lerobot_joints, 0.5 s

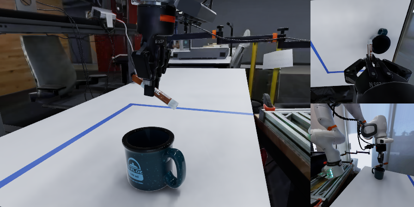R joints -25 -11 28 -158 5 155 20, 421 6 173, 11 -4 -99, 36 93 0, 17. Camera 367 440 273, 10 -95 -29, -99 -10 -4
{"j1.pos": -24.5, "j2.pos": -11.0, "j3.pos": 28.0, "j4.pos": -157.7, "j5.pos": 5.5, "j6.pos": 154.5, "j7.pos": 19.8, "grip.pos": 20}

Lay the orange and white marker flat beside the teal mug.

{"j1.pos": -28.3, "j2.pos": -5.2, "j3.pos": 19.5, "j4.pos": -151.5, "j5.pos": 4.9, "j6.pos": 141.5, "j7.pos": 8.5, "grip.pos": 0}
